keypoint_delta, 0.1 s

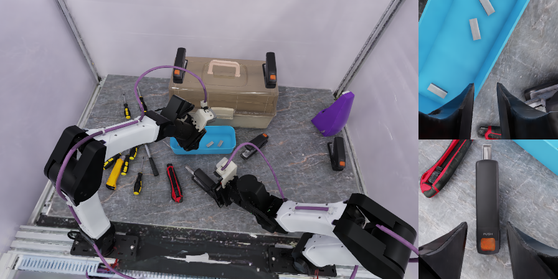R 30 778 329, -67 41 61, 68 1 74, 47. L -40 759 487, 55 77 31, 51 -1 -86, 24. Camera 854, 1 83 55, 100 -1 0

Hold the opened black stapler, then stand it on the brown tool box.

R496517506493487501499486508 L541492530475517507473515495
